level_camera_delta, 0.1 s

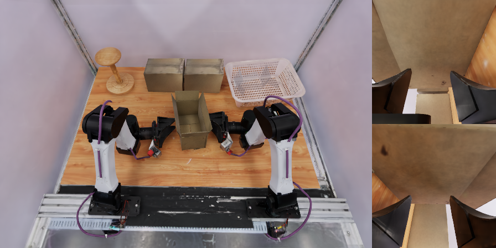R 84 783 478, -100 2 4, -2 -100 -3, 69. L -73 784 457, 100 3 7, -3 100 3, 70. Camera 859, -1 86 51, 100 2 0

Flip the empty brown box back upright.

R486507482497489500501 L516505499498508498501
